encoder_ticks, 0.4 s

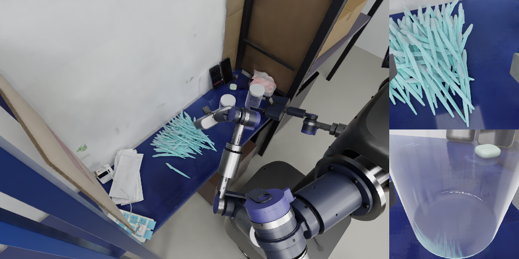R joints 76 -106 -82 -86 117 6 -130, 466 -246 47, 93 20 -29, 21 -98 -1, 90. L joints 57 97 -54 -101 9 103 -37, 526 142 207, 58 -12 -81, -22 -98 -1, 90. Camera 85 635 1160, 38 -38 -84, -70 -71 0
2909,846,1120,1070,3382,2112,568,90,2702,3151,1436,894,2149,3216,1622,90

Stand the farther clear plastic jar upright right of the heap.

2944,877,1083,1085,3500,2064,480,89,2701,3149,1432,891,2146,3217,1624,90
